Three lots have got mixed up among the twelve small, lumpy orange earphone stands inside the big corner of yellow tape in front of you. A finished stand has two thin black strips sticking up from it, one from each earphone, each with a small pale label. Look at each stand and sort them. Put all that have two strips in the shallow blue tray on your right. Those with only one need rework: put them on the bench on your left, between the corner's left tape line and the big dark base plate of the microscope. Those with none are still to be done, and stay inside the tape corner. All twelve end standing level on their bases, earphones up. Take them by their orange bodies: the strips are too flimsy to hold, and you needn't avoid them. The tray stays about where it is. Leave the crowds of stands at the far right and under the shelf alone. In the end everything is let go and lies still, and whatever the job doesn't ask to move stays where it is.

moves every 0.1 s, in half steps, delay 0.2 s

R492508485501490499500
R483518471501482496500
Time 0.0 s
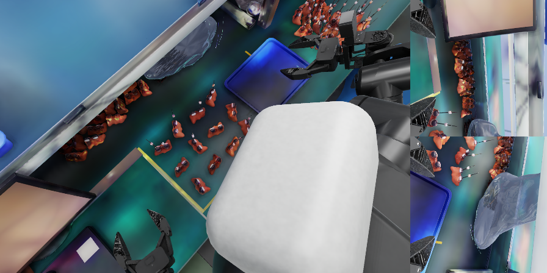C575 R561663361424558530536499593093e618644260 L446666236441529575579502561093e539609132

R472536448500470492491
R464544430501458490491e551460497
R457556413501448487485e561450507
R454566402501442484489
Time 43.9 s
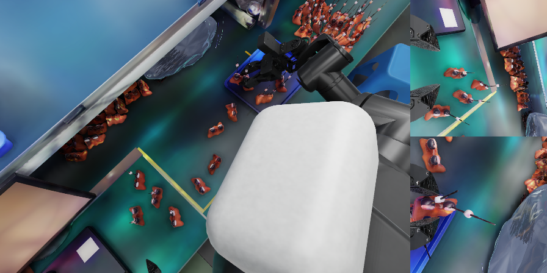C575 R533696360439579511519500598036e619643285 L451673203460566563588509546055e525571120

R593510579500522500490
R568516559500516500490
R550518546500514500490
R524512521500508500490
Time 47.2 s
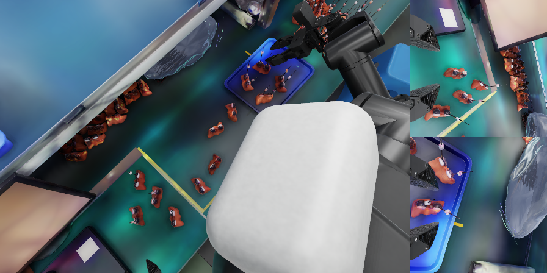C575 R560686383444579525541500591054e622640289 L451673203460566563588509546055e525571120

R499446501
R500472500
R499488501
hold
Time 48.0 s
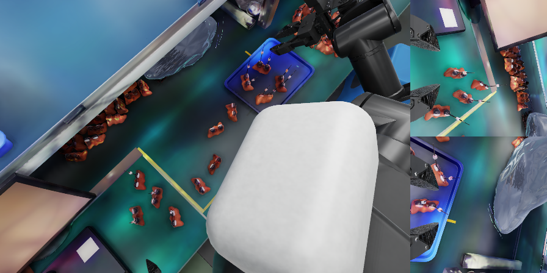C575 R560673383444579526541500591054e624637293 L451673203460566563588509546055e525571120

hold
hold
hold
hold
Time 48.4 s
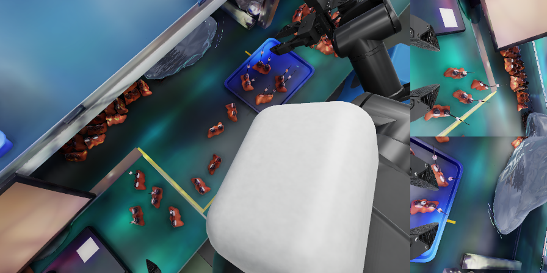C575 R560673383444579526541500591054e624637294 L451673203460566563588509546055e525571120

hold
hold
hold
hold
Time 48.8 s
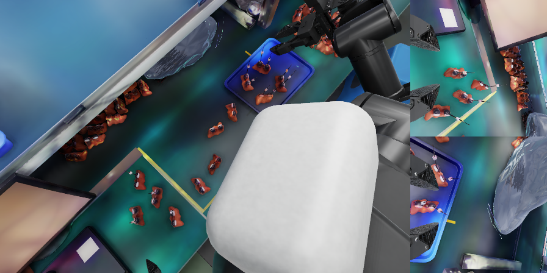C575 R560673383444579526541500591054e624637294 L451673203460566563588509546055e525571120

done
